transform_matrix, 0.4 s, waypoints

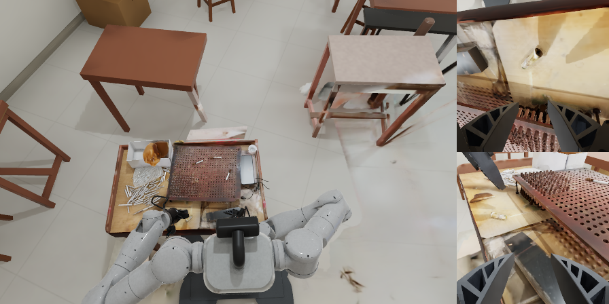R 225 58 63, 45 76 -47, 86 -51 0, 43. L 260 260 75, 42 -32 -85, 13 95 -29, 43. Camera -95 13 1379, 46 1 -89, -3 -100 -2
right matrix: 0.239 0.858 0.455 0.225 0.405 -0.513 0.757 0.058 0.883 0.004 -0.470 0.063; gripper: 0.043
left matrix: -0.898 0.126 0.421 0.260 -0.016 0.948 -0.317 0.260 -0.439 -0.292 -0.850 0.075; gripper: 0.043

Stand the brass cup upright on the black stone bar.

right matrix: 0.236 0.858 0.456 0.225 0.405 -0.514 0.756 0.058 0.883 0.006 -0.469 0.063; gripper: 0.042
left matrix: -0.670 0.682 0.293 0.234 0.596 0.730 -0.335 0.250 -0.442 -0.050 -0.895 0.053; gripper: 0.042
